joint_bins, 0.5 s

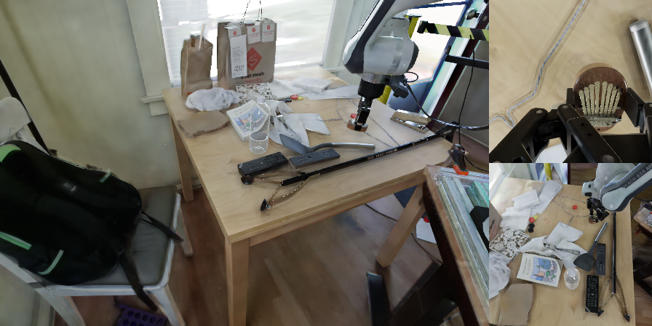R joints -26 35 -28 -126 38 154 -78, 457 289 63, 2 1 -100, -100 10 -2, 52. Camera -466 484 571, 75 18 -63, 25 -97 2

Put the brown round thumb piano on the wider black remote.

154 122 127 125 122 128 168 36
